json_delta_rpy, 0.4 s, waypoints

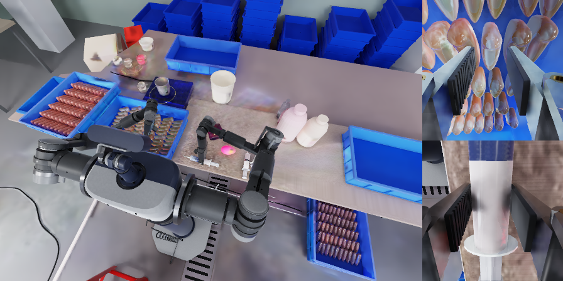R 345 -111 29, -1 0 -100, 100 -3 -1, 32. L 395 287 95, -8 33 -94, -100 -5 7, 29. Camera -135 -289 1122, 50 13 -85, 26 -96 1

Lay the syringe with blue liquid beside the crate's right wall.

{"right": {"position": {"x": 0.8, "y": 0.6, "z": 19.3}, "rotation": {"roll": 0.0, "pitch": 0.0, "yaw": -0.4}, "grip": 0.35}, "left": {"rotation": {"roll": 0.0, "pitch": -0.1, "yaw": 0.1}}}
